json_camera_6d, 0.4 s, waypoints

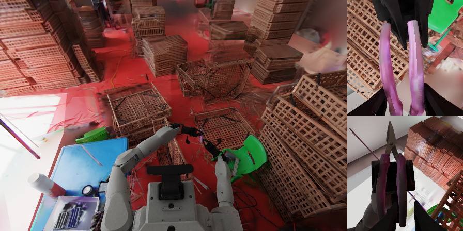R 239 199 1263, -69 -72 -1, -2 0 100, 21. L 216 140 1242, 97 21 11, -9 -12 99, 42. Camera 1486, -1 -69 -72
{"right": {"position": [0.239, 0.199, 1.263], "rotation": [0.723, -0.691, 0.012, -0.016, 0.001, 1.000], "gripper": 0.021}, "left": {"position": [0.216, 0.140, 1.242], "rotation": [-0.221, 0.970, 0.097, -0.089, -0.119, 0.989], "gripper": 0.042}}

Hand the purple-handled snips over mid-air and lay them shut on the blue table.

{"right": {"position": [0.227, 0.190, 1.237], "rotation": [0.638, -0.770, -0.012, 0.116, 0.081, 0.990], "gripper": 0.021}, "left": {"position": [0.062, 0.129, 1.244], "rotation": [-0.025, 0.973, -0.227, -0.344, 0.205, 0.916], "gripper": 0.000}}
